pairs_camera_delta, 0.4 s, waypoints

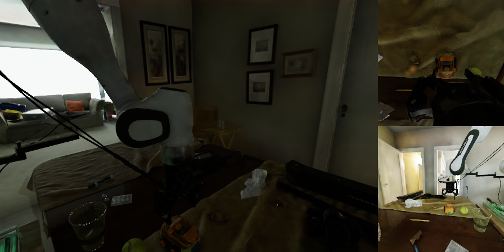R -23 248 514, 4 97 25, -71 20 -68, 89. Camera 479, -2 -97 -25

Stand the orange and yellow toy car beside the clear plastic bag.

position x=+6 y=+5 z=+6 rotation rx=-0.2 ry=-1.2 rz=+1.0 grip=-1
